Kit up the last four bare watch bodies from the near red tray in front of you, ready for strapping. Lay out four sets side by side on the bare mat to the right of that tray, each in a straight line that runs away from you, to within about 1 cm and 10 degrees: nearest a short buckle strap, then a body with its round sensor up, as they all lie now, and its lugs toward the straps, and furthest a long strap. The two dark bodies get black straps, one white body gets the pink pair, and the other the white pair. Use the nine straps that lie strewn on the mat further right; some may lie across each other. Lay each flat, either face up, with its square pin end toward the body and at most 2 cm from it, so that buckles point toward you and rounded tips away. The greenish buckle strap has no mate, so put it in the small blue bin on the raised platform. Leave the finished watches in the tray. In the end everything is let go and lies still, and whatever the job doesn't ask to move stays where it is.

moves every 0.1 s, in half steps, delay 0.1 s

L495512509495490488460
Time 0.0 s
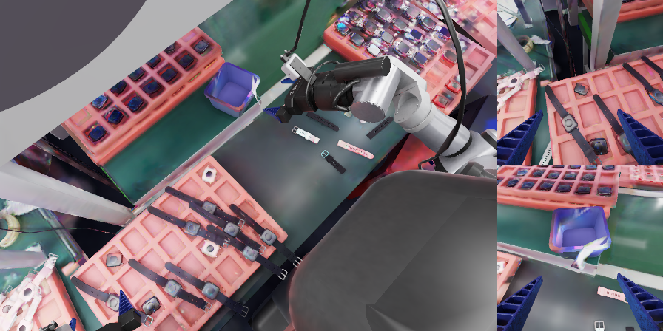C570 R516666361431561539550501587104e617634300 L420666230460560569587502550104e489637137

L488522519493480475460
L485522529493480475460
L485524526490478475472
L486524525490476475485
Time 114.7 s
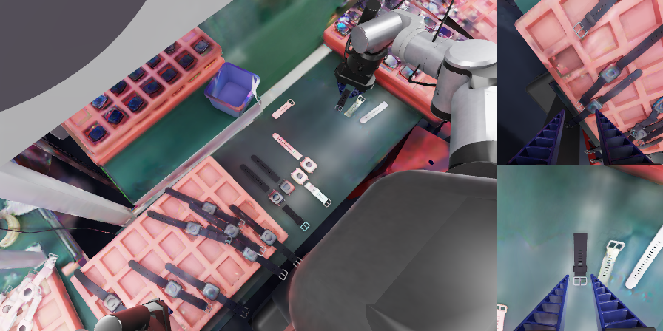C570 R585708389507599511588499453032e598607329 L458677219500600500473500596044e445620157

R499500504
hold
hold
hold
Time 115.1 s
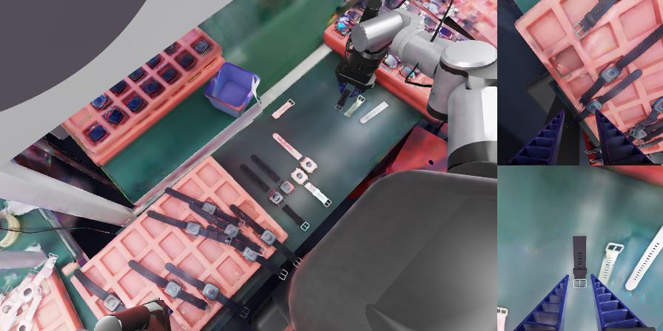C570 R585708390507599511588499453032e596609329 L458677219500600500473500596044e445620157

hold
R499522499501502501500
R498544496
R501546493
R504534498
R506520502
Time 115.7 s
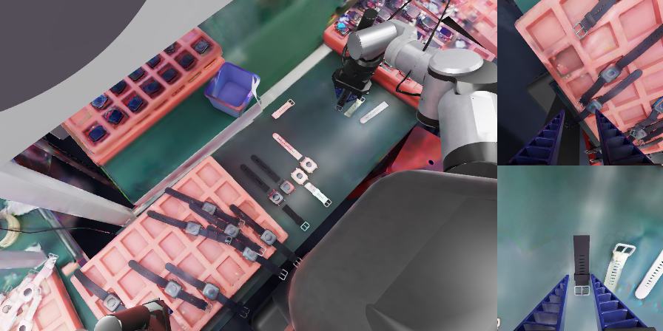C570 R584715389506599511588500452032e594613329 L458677219500600500473500596044e445620157

R503510503
R503504503500502500468
R500502500500502500468
R499502499500500500482
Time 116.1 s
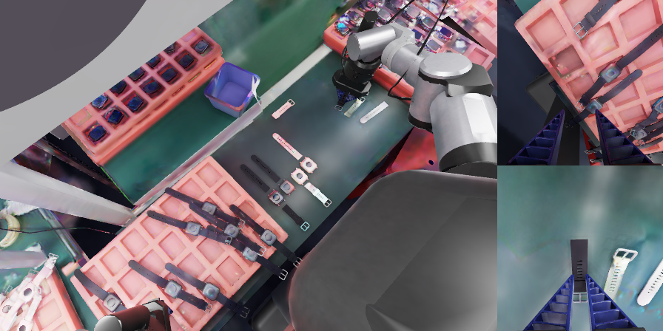C570 R584717389506599511587500451018e591615329 L458677219500600500473500596044e445620157

R500502500500500500482
R503502500500500500482
R501490499
R501478499
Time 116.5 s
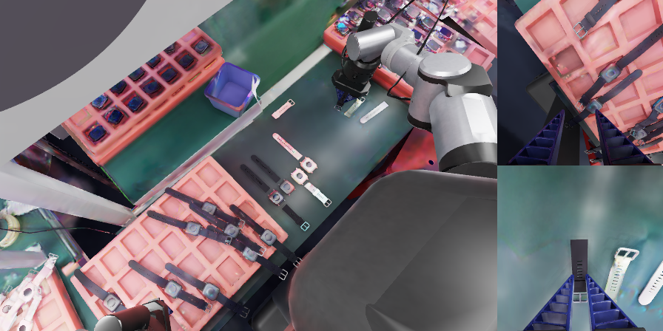C570 R584716389506599511587500451018e591614329 L458677219500600500473500596044e445620157

R503462500
R501456499
R500472500
R497494497
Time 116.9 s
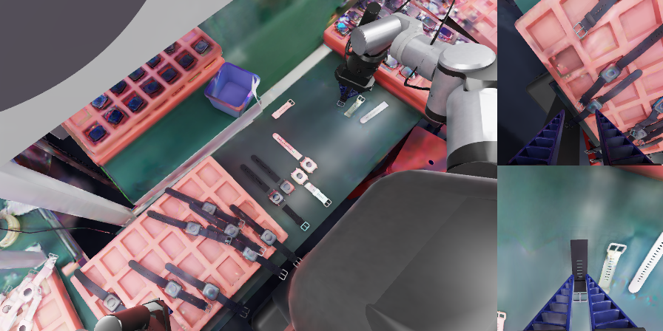C570 R585709390506599511587500451018e597609329 L458677219500600500473500596044e445620157

hold
hold
hold
hold
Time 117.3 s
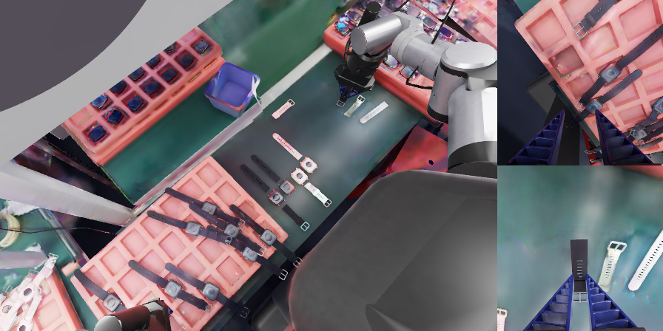C570 R584709389506599511588500452018e599608329 L458677219500600500473500596044e445620157

R493498481499492499490
R483498458499484499490
R477502442497476500490
R475504435497474500490
R475502432497474500490
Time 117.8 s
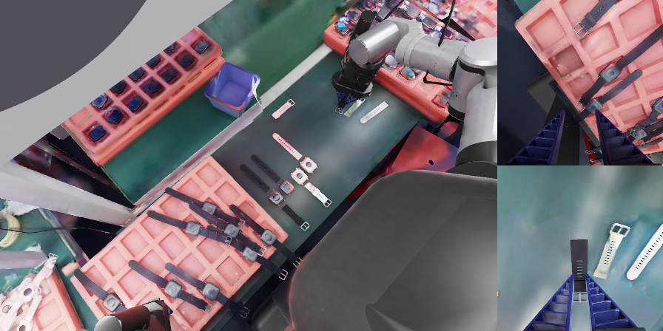C570 R580709379504599511593500464018e605603327 L458677219500600500473500596044e445620157

R473502431497474500490
R475502432497474500490
R475502432497474500490
R475502435500476500490
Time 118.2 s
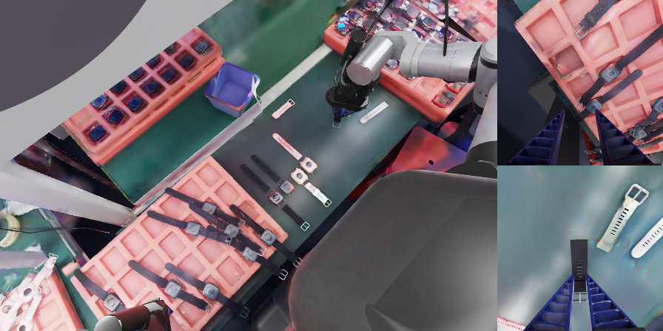C570 R575709366502599510598500481018e610598326 L458677219500600500473500596044e445620157

R473502434500476500490
R473500431497474500490
R475500432497474500490
R475500435500474500490
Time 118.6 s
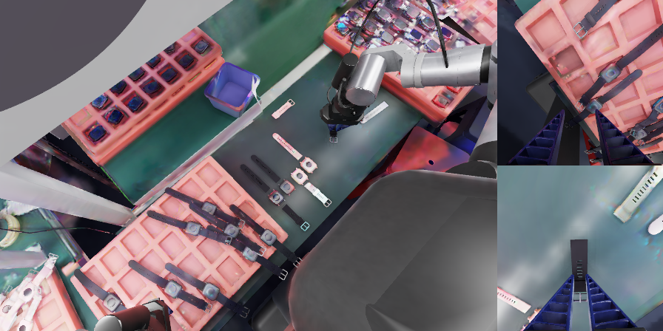C570 R569709353500599510600500499018e613595325 L458677219500600500473500596044e445620157

R475502432499474501490
R475502432499476501490
R476500433499476499490
R475500432499474499490
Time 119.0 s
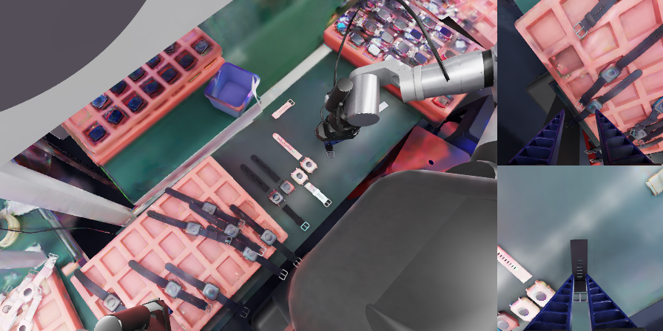C570 R565709341499599511599500514018e613595325 L458677219500600500473500596044e445620157

R471500434499474501490
R472500432499476501490
R473500434500476500490
R472500432499474501490
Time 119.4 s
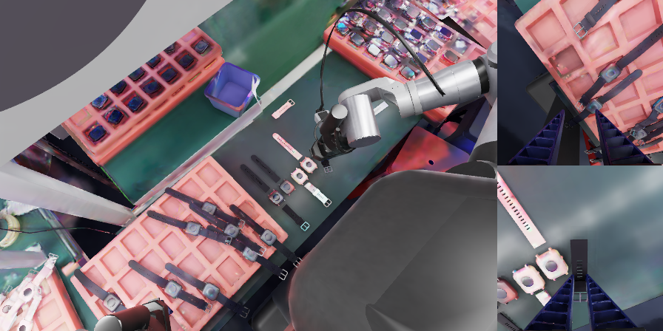C570 R560709328497599510595500532018e612597325 L458677219500600500473500596044e445620157

R471498434499474501490
R472498435500476500490
R471498434501476501490
R473500434501474501490
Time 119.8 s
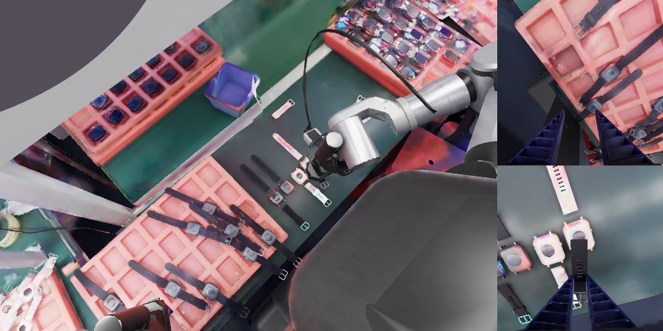C570 R555709315495599510588500548018e610603325 L458677219500600500473500596044e445620157

R473500434499474501490
R472502435499476501490
R474504436501476501490
R477516442501478501490
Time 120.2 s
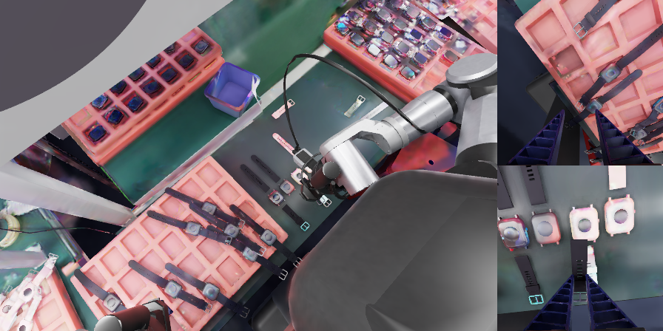C570 R549709300492599509576500564018e605613325 L458677219500600500473500596044e445620157

R480526450500482500490
R491520474500490500490
R498516493
R500522500
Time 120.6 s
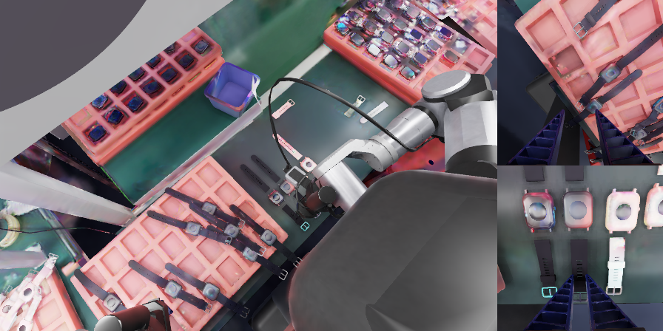C570 R546713294491599509571500570018e601620323 L458677219500600500473500596044e445620157

R501520499
R501512499
R500506500501498499515
R500504500500498500515
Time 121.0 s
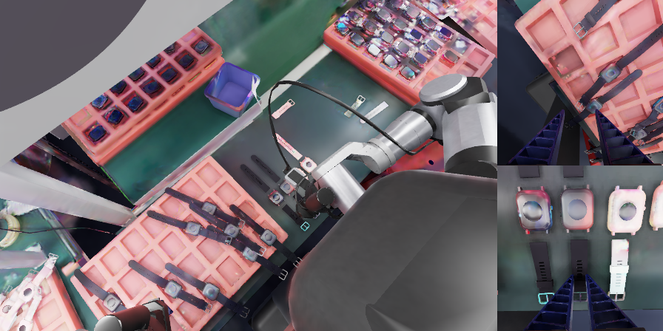C570 R546716293491599509571500570019e601621322 L458677219500600500473500596044e445620157

R500502503500498500512
hold
hold
hold
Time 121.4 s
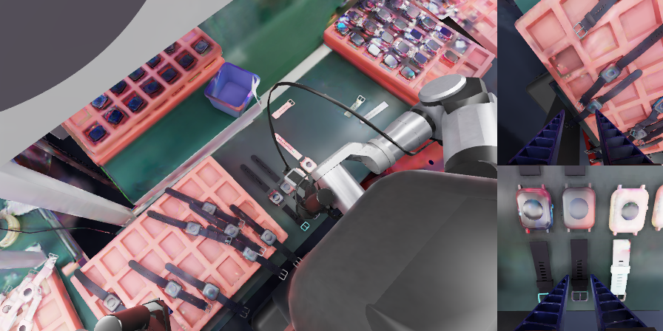C570 R546716294491599509570500571032e601621323 L458677219500600500473500596044e445620157

hold
R500488500
R500476500
R497464500
R496456502
R494472500
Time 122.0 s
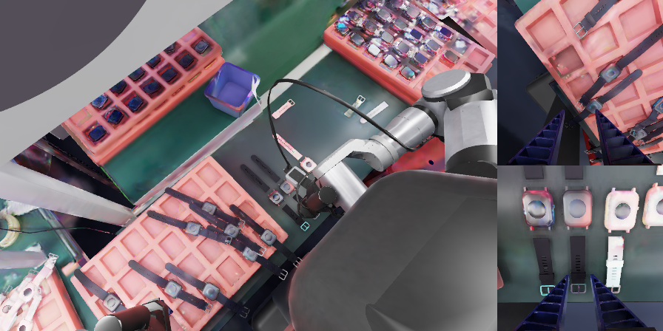C570 R547711294492599508570500571032e601619324 L458677219500600500473500596044e445620157

R494490500
hold
hold
R498500506501502501500e500500500
R492502525504506501500e500502500
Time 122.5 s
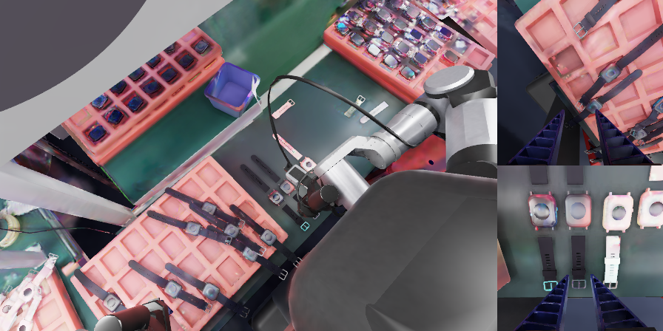C570 R546709294491599509571500571032e601618324 L458677219500600500473500596044e445620157

R485506553508512500500e500504497
R482510583513518498500e500506497
R481510606514524499500e503506497
R486506627517528499500e504504496
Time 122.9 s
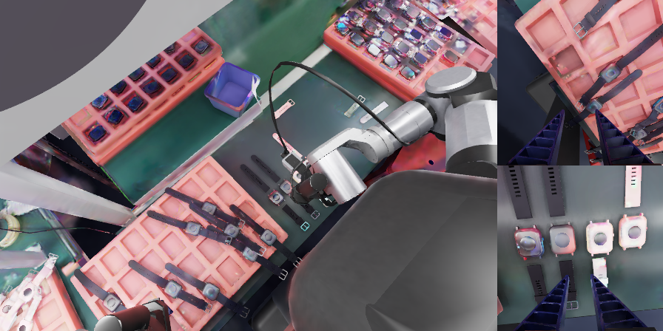C570 R543710307493598516577495564032e601619324 L458677219500600500473500596044e445620157

R493502643517534499500e504506496
R506496655517542499500e505506494
R524488663515546498500e507506493
R545484660511550499500e508506494
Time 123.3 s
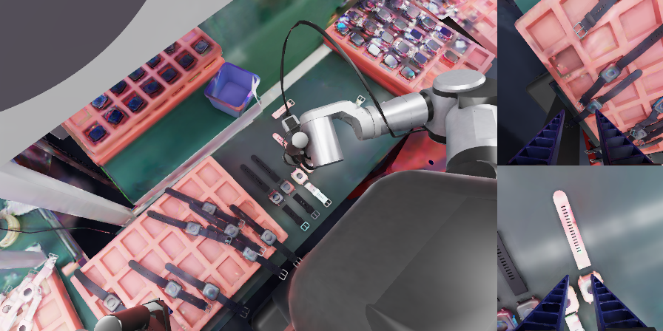C570 R542709337499596529591488541032e602620323 L458677219500600500473500596044e445620157

R564480654507556501500e511506491
R585480642504558501500e511508491
R602480626500560503500e511506491
R618484602498562506500e514504491
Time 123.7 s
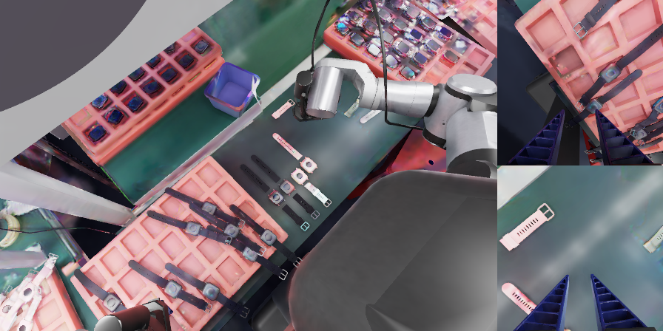C570 R555705367510594532599488503032e603621322 L458677219500600500473500596044e445620157

R626490578493562507500e515504489
R631498552489560509500e515506489
R628502531488558513500e516504488
R620508510487556515500e518504489
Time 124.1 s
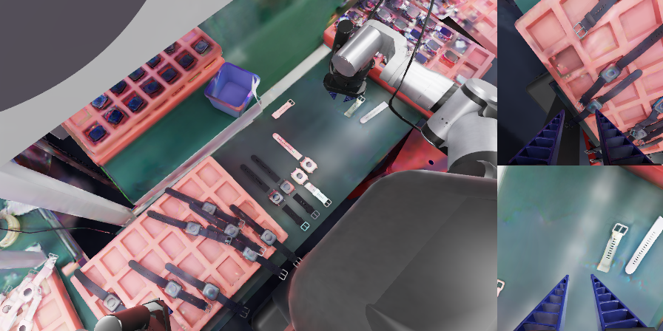C570 R580703382516597521592493462032e606622320 L458677219500600500473500596044e445620157

R609512492485552516500e515504489
R592516480487546518500e515504489
R579518474488540516500e515502489
R563516471490534515500e512502492
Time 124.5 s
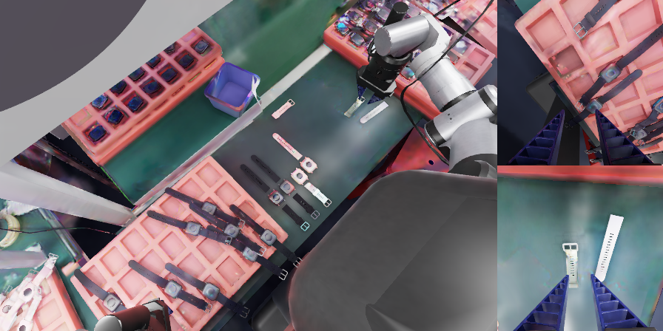C570 R600705381508599507574499432032e609622318 L458677219500600500473500596044e445620157

R548514473491528513500e509502492
R533512478494520510500e505500497
R519508485495512506500e503500497
R509504492e500500500
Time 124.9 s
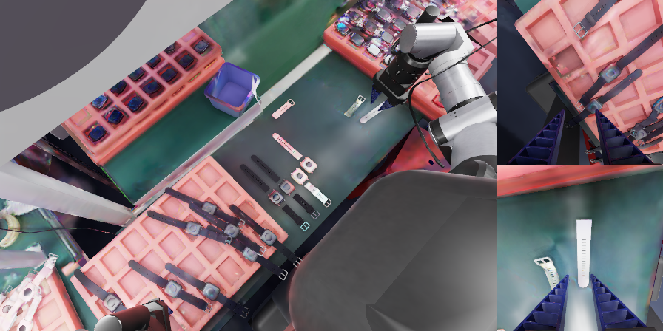C570 R609707377501600501561500421032e611623316 L458677219500600500473500596044e445620157

hold
hold
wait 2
R503522500
R504544501
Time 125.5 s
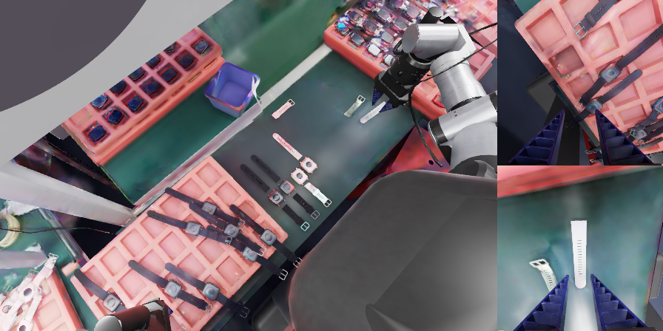C570 R609708376500600500560500420032e610623317 L458677219500600500473500596044e445620157

R504544498
R501532499
R500520500
R499514499
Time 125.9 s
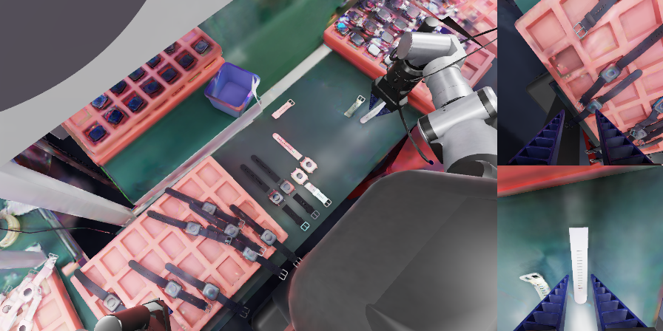C570 R610716376500600500560500420032e606623319 L458677219500600500473500596044e445620157

R501506501501500499468
R500502500500500500468
R503502500500500500482
R503502500500500500482
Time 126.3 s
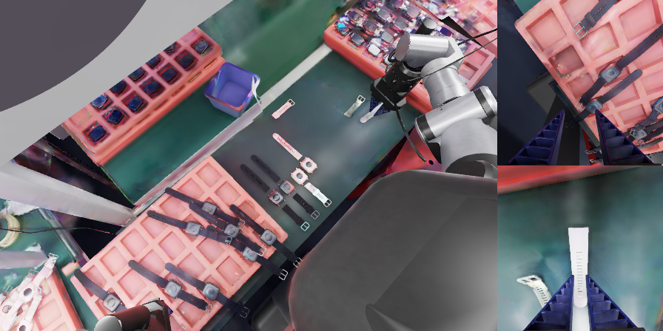C570 R610717376500600500560500420018e605624319 L458677219500600500473500596044e445620157

R503500500501500499482
hold
R500488500
R499476499
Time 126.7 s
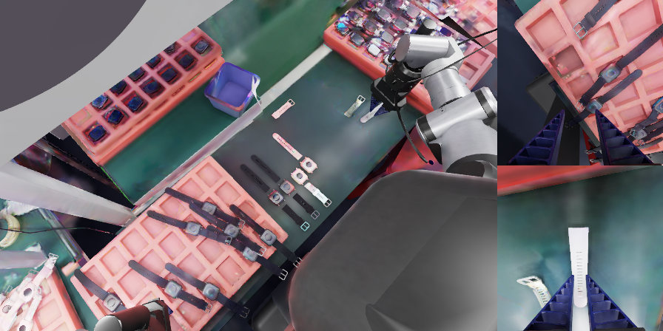C570 R610716376500600500560500420018e606624318 L458677219500600500473500596044e445620157

R500462503
R501454501
R500470503
R500490503
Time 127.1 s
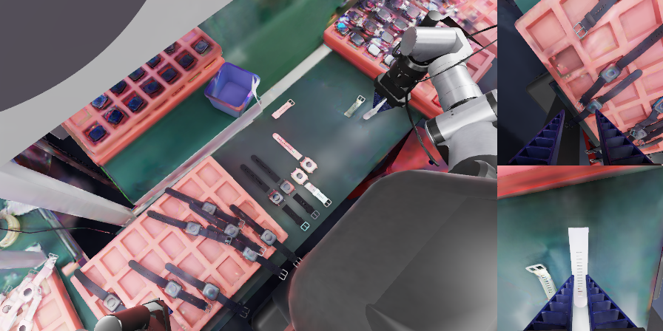C570 R610710376500600500560500420018e610623317 L458677219500600500473500596044e445620157

hold
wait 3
R480500490500508500490
R459500480500518500490
R446500473500522500490
